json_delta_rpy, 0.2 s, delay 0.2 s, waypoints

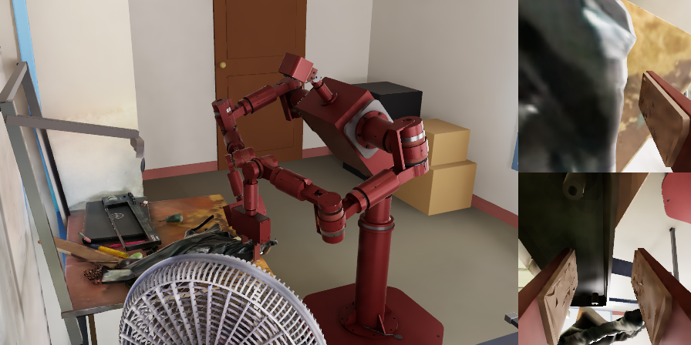R 561 62 23, -13 46 -88, -96 -28 0, 32. L 629 199 51, 0 0 -100, -29 96 0, 50. Base. Head 0 63. Camera 1197 1592 876, -37 -86 -34, -92 39 0

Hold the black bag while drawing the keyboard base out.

{"right": {"position": {"x": -0.6, "y": 1.9, "z": -2.4}, "rotation": {"roll": 0.4, "pitch": 0.1, "yaw": 0.4}, "grip": 0.41}, "left": {"position": {"x": -0.4, "y": -0.5, "z": -5.8}, "rotation": {"roll": 0.2, "pitch": 0.4, "yaw": 0.2}, "grip": 0.67}, "base": {"forward": 0.0, "left": -0.1, "turn_left": 0.0}, "head": {"pan": 0.0, "tilt": -0.1}}
